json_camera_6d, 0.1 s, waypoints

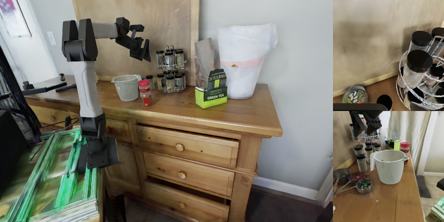R -125 -294 948, 63 11 77, 72 29 -63, 74. Camera 355, -8 -89 -46
{"arm": {"position": [-0.125, -0.294, 0.948], "rotation": [0.289, -0.952, -0.104, 0.724, 0.289, -0.627], "gripper": 0.074}}

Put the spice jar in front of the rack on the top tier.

{"arm": {"position": [-0.145, -0.241, 0.975], "rotation": [0.358, -0.926, -0.122, 0.637, 0.338, -0.693], "gripper": 0.074}}
